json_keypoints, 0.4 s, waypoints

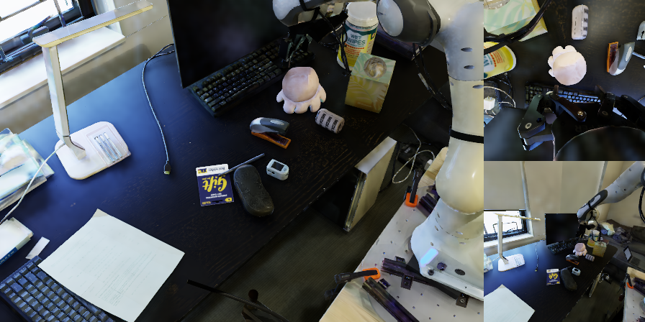R 607 -260 165, 4 1 -100, 4 100 2, 88. Camera 20 723 1135, 39 -47 -79, -78 -62 -1
{"arm": {"points": [603.1, -261.8, 284.5, 605.4, -313.9, 163.7, 609.4, -206.1, 165.5]}}

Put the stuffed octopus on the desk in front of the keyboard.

{"arm": {"points": [596.3, -261.1, 284.6, 593.5, -315.3, 164.7, 598.1, -207.2, 164.6]}}
